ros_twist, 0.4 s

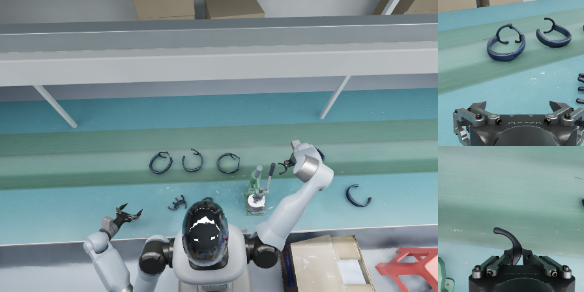R 504 -498 162, 20 1 -98, 12 -99 2, 15. L 302 461 111, 75 -29 -59, -37 -93 -2, 103. Camera -99 -34 1360, 55 -2 -84, -4 -100 0

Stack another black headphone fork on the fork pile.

right_twist: {linear: {x: 0.072, y: 0.106, z: 0.050}, angular: {x: -0.01, y: 0.00, z: 0.12}}
right_gripper: {position: 0.000}
left_twist: {linear: {x: 0.000, y: 0.000, z: 0.000}, angular: {x: 0.00, y: 0.00, z: 0.00}}
left_gripper: {position: 0.103}
